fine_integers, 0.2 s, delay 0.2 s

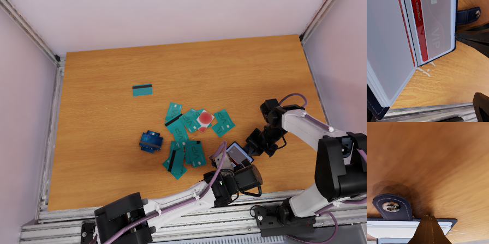R 227 -228 14, -27 35 -90, -76 -65 -3, 0. L 143 -160 67, 24 -48 -85, 40 -75 53, 93. Camera 68 32 864, 34 -1 -94, -9 -100 -2
22746,-22790,1432,-26085,11818,5894,0,14289,-15970,6659,25145,6229,1627,9272

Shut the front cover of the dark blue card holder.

22368,-23236,1037,-26353,11928,6045,0,15191,-15965,8802,23156,5652,2287,8706
